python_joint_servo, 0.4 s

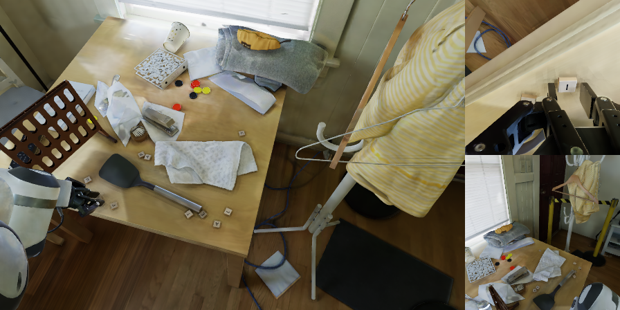R joints 57 34 5 -118 -58 145 125, 332 494 18, 44 -10 -89, 23 97 0, 31. Camera 301 -46 868, 41 31 -85, 62 -79 1
arm.servo_j([0.986, 0.589, 0.089, -2.053, -1.016, 2.526, 2.181])
arm.gripper.move(0.031)

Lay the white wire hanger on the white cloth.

arm.servo_j([0.957, 0.435, 0.123, -2.148, -0.934, 2.492, 2.104])
arm.gripper.move(0.032)
